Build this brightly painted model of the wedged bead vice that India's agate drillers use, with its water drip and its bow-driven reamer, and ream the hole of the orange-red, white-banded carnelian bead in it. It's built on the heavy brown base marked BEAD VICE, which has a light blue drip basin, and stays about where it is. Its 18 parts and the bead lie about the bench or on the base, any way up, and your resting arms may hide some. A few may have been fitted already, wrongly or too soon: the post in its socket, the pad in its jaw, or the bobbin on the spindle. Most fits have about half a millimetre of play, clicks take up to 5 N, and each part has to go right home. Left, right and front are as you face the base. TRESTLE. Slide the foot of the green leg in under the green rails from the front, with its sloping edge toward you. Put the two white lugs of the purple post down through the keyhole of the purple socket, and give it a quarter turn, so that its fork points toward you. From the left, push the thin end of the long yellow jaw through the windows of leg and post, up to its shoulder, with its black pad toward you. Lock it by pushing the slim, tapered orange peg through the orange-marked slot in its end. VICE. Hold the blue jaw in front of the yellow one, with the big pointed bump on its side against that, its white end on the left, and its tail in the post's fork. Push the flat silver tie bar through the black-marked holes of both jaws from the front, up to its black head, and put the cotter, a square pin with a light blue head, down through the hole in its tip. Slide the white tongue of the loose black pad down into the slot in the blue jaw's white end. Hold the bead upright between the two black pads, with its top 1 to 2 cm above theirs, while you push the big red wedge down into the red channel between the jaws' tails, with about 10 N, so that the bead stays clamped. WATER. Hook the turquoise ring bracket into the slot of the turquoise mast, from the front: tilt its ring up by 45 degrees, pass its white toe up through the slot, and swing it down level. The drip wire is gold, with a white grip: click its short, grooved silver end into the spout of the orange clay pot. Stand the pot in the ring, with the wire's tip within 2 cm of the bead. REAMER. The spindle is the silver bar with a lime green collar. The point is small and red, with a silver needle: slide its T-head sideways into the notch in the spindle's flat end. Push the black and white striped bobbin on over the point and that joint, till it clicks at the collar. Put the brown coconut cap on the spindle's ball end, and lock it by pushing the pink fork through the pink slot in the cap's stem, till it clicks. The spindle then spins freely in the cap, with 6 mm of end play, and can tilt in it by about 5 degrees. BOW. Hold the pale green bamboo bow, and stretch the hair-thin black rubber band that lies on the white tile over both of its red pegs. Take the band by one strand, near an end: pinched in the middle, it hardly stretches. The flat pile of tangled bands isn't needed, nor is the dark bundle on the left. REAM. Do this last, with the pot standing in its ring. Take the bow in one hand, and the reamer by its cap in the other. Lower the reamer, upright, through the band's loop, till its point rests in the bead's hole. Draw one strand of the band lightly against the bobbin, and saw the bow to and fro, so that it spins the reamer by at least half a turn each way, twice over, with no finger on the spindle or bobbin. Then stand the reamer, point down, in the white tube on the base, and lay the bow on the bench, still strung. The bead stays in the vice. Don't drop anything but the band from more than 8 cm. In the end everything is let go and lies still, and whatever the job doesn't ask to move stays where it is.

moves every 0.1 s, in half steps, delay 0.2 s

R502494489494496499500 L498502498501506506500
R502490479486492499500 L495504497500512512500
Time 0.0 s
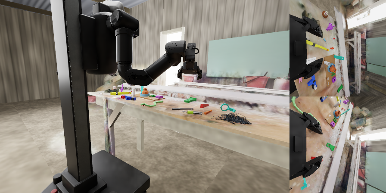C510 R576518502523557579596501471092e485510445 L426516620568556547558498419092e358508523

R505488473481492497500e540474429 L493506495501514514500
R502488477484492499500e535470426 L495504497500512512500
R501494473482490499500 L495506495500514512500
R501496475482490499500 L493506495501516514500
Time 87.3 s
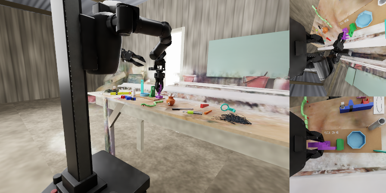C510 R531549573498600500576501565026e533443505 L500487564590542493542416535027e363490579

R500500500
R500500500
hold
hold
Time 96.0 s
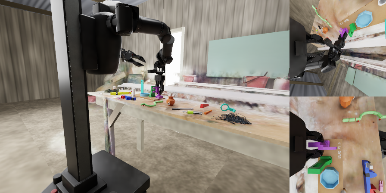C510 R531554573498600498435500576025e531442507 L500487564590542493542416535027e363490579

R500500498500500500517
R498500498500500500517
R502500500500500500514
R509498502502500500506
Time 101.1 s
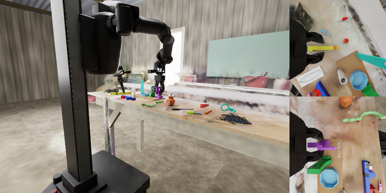C510 R531554573498600498434500575041e531442507 L444560632524597507525501403039e384428605

L506508499
L504504499
L504500499
L504500501
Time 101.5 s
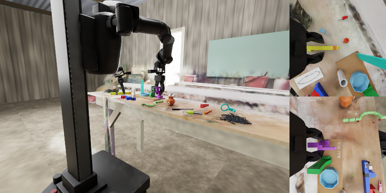C510 R531554573498600498434500575041e531442507 L444562632524597507525501403039e385430605

L504498501
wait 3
L502500500500500498468
L502500500500500500468
L498500500500500500477
L498500500500500500490
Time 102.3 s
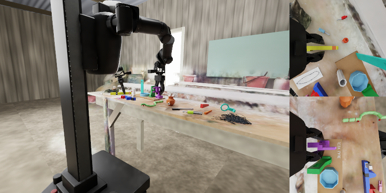C510 R531554573498600498434500575041e531442507 L445562632525597507525501403024e385430605

L498500500500500500490
L498500500500500500490
hold
hold
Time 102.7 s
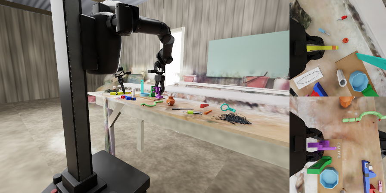C510 R531554573498600498434500575041e531442507 L445562632525597507525501403018e385429605

L500482500
L500464500
L500454502
L500456500
L498474500
L498492500
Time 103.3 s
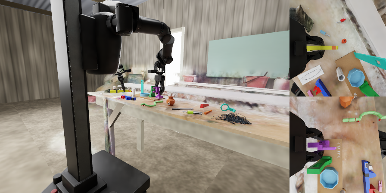C510 R531554573498600498434500575041e531442507 L445555632525597507525501403018e383426604

L496502499
hold
hold
hold
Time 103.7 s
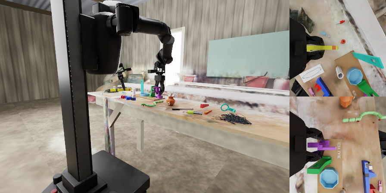C510 R531554573498600498434500575041e531442507 L445553632525596507525501403018e382424604

R500500500500500500505
R500500498500500500505
hold
hold
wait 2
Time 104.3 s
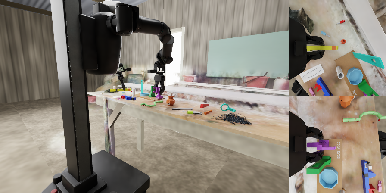C510 R531554572498600498434500575046e531442507 L445553632525597507525501403018e382424604

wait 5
R503496504e497502505
R512486512498502498500e490502510
R524470520e483504519
R530456529e478504524
R535446532e475504527
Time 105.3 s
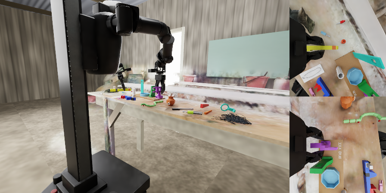C510 R533552574498600497435501576046e530442509 L445553632525597507525501403018e382424604

R531442533e471506528
R526444528502500502500e472508526
R518454521e477506521
R511472514e486504511
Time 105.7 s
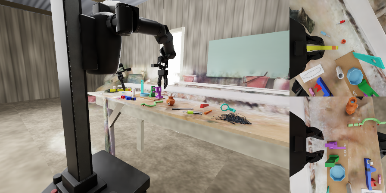C510 R539541579498600497434501575046e526443513 L445553632525597507525501403018e382424604

R501492506e498498502
Re504496497
hold
hold
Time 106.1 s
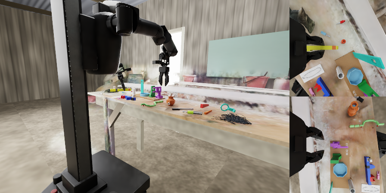C510 R541536581498600498435500576046e523444516 L445553632525597507525501403018e382424604

hold
R496502501502500502500e507494495
R491500506505504505500e514490489
R488494510508510511500e519490482
R477490521512518518500e528490474
R470482524515522524500e534486465
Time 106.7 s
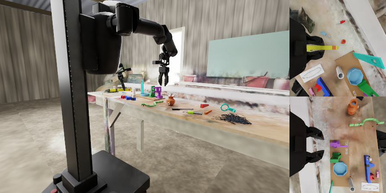C510 R540536582495600500436496577046e525442514 L445553632525597507525501403018e382424604

R466474527517528527500e544478455
R465462529520532531500e549474444
R463450529521534535500e549474438
R462438525521536535500e546474432
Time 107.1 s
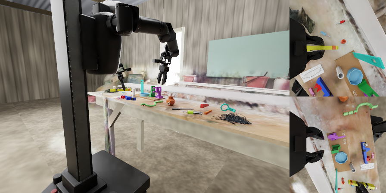C510 R534532588479597514454478586046e532440507 L445553632525597507525501403018e382424604

R465430521519538535500e545474424
R464420515517538537500e540476421
R469416506515538536500e536478418
R471414497511536535500e531480415
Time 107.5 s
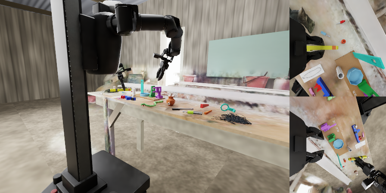C510 R527520593462586535488458590046e541435493 L445553632525597507525501403018e382424604

R469416487508534533500e525482416
R472422479508532531500e521484417
R470430471505528528500e516488420
R471440467500524522500e511490427
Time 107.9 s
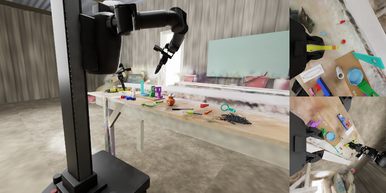C510 R522504592455572552524454585046e547432476 L445553632525597507525501403018e382424604

R469448465499518518500e506492434
R471456465499516516500e503494442
R476468468498512513500e501496451
R481476475500508508500e499498464
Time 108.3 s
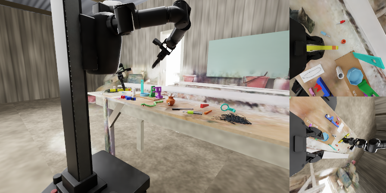C510 R517493585453565560546460579046e549430463 L445553632525597507525501403018e382424604

R489484486501506504500e500498478
R495492495e500498490
R498496498
hold
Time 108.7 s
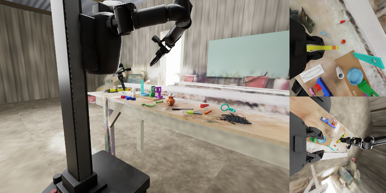C510 R514489581453563562552463577046e549430456 L445553632525597507525501403018e382424604

hold
hold
hold
hold
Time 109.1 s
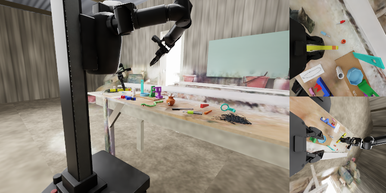C510 R514489581453563562552463577046e549429456 L445553632525597507525501403018e382424604

hold
R499500504500502502500e500502502
R497498515498510511500e501506508
R493502528494520521500e501512516
R489508537491528528500e502518524
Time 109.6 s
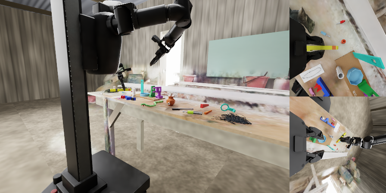C510 R514489582453562563555464576046e549430456 L445553632525597507525501403018e382424604

R485518537488532533500e501522526
R480528532482534536500e501528528
R474538523476534537500e500532531
R463544511472530538500e499534529
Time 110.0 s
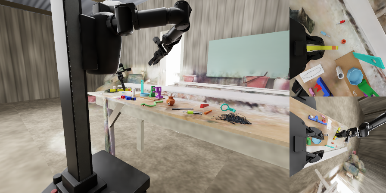C510 R513491589455557569576484563046e549433460 L445553632525597507525501403018e382424604

R455548498470526536500e497536527
R451546489471522532500e496534523
R450538485474514525500e495530519
R459528485479508518500e497524515
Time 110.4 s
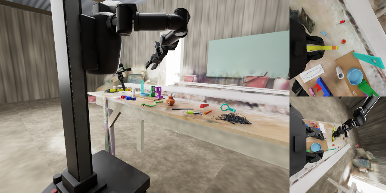C510 R506500590455560567588517544046e549440466 L445553632525597507525501403018e382424604

R474514491488506512500e498514509
R489506496497502505500e498506502
R498504498
hold
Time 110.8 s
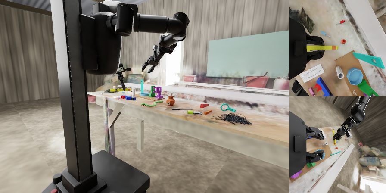C510 R499505587452563562588532536046e548444468 L445553632525597507525501403018e382424604

hold
hold
L501486473507508497490
L505472448513516493490
L508466433513516492490
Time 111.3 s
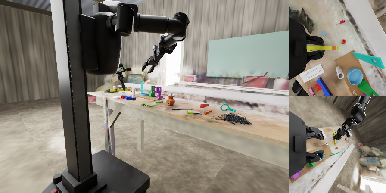C510 R499505587452563562588532536046e548444468 L445552632525596508524502403018e381423604

L513464437515518491490
L516464434516520489490
L517470448513516492490
L517472448513516492490
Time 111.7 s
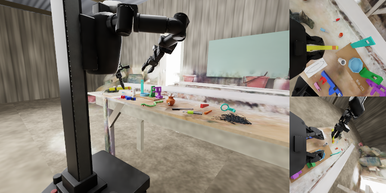C510 R499505587452562562588532536046e548444468 L446546620531594516512513402018e373420602

L523466447518520488490
L517476452511516492490
L519476452513516492490
L527466450521522490490
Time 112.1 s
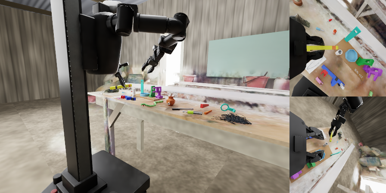C510 R499505587452562562588532536046e548444468 L450540610539589522501523403018e369418601

L520478454511516492490
L522478457513516492490
L530470452521522490490
L520480456511516494490
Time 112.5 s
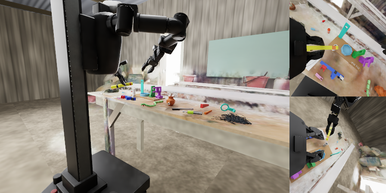C510 R499505587452562562588532536046e548444468 L454535602547584527491535407018e369417601

L525478459511516494490
L534470453521522490490
L542468439522528488490
L540472442520528488490
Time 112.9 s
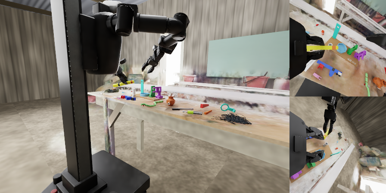C510 R499505587452562562588532536046e548444468 L459530595555577531482547414018e373416601

L543472447522526490490
L545472449522526490490
L549472448522528490490
L548474452522528490490
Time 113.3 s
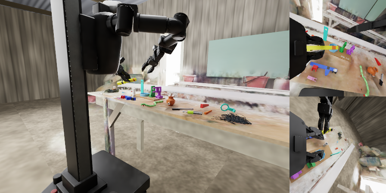C510 R499505587452562562588532536046e548444468 L467524585567567532472563428018e383416602

L550476454522528488490
L551476458522526488490
L554478463522526490490
L559476467522528490490
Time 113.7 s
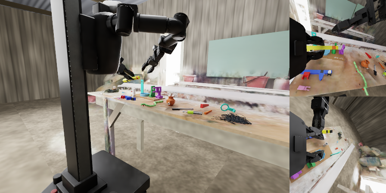C510 R499505587452562562588532536046e548444468 L477518576578556528465576446018e397416601

L562478470524526487490
L562478472524526487490
L558484475522524490490
L552486482519520490490
